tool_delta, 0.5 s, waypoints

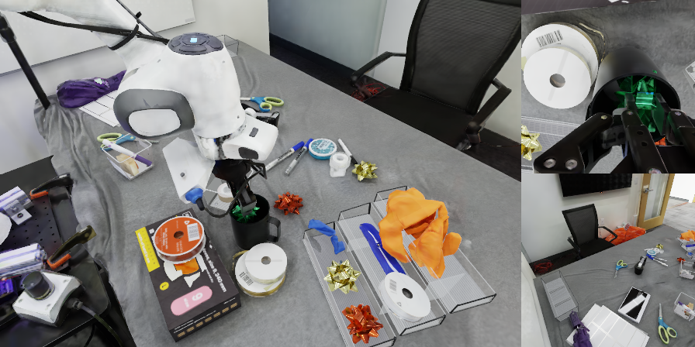R -60 502 455, 10 99 5, -39 -1 92, 22. Camera 609, -4 67 74, 100 5 0

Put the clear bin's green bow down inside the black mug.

R496493522501499502479
